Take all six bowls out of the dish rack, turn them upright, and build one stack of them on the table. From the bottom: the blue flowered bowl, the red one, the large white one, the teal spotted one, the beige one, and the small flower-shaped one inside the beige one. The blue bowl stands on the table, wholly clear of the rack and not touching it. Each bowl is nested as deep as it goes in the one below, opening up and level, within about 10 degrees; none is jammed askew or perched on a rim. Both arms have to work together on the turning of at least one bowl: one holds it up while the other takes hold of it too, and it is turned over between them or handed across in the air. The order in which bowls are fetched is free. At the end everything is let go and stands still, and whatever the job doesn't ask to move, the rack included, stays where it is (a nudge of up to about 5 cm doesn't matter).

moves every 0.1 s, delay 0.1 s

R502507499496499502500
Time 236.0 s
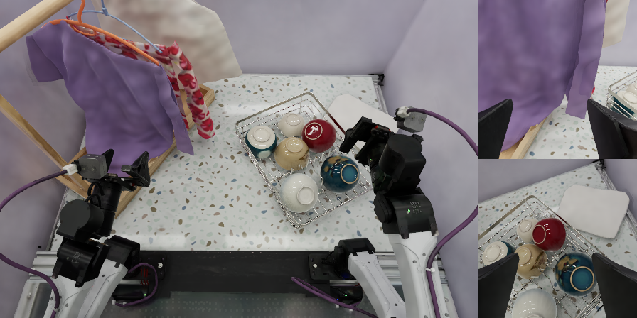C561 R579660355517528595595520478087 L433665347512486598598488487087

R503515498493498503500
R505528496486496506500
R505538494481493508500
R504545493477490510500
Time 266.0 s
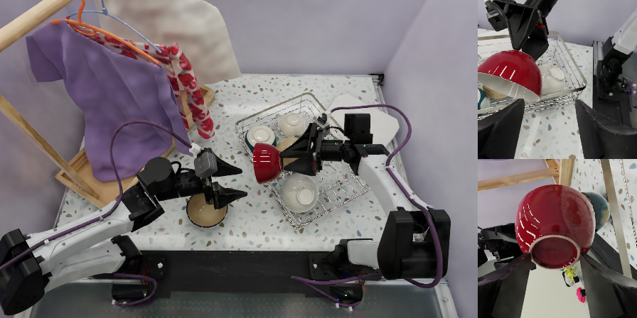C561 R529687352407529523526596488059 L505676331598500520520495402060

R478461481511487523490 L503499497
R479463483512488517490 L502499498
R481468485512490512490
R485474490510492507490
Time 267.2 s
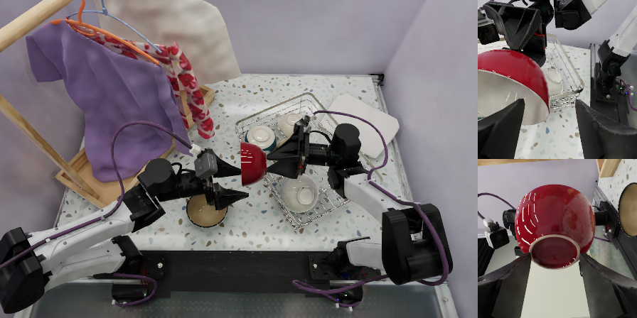C561 R518679346401505514504600494059 L506676330598498519519494402060

R496493500505500501490
R496493500505499501490
R497493500505499501490
R497493499505499501490
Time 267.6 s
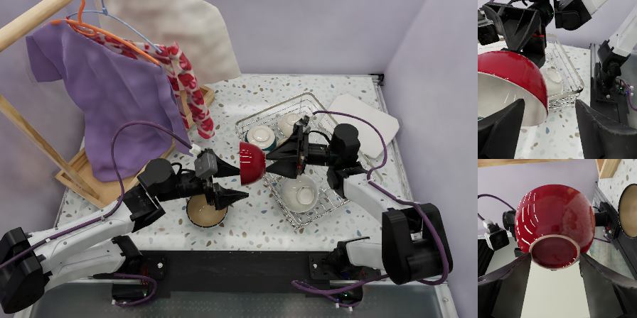C561 R518679347401505514504600494059 L506676330598498519519494402060

R497493499505499501490
R498494500504499501490
R499495501
R500496501
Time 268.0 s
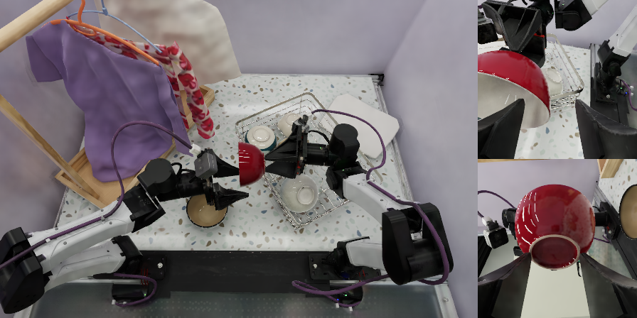C561 R517678346401504513503600497059 L506676330598498519519494402060

R500497501
R500497501
R500497501
R500498501
R500498501
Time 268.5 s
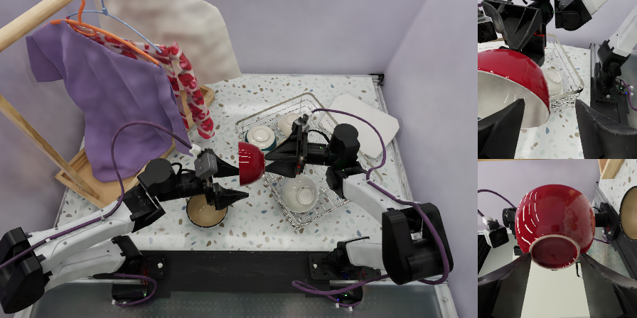C561 R517677346401503513503600499059 L506676330598498519519494402060

hold
hold
hold
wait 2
L499501500500500499462
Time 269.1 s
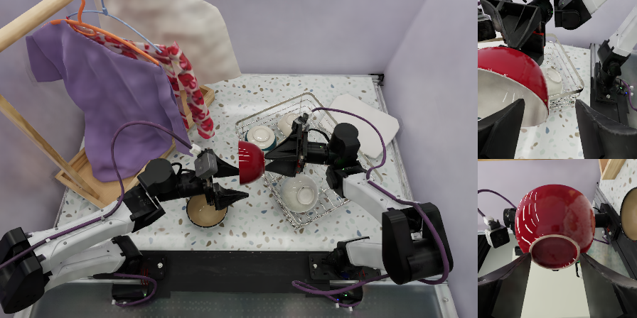C561 R517677347401503513503600499059 L506676330598499519519494402060

L498501500500500499462
L498501501500501498473
L498498500501502497500
L498496501501501497477
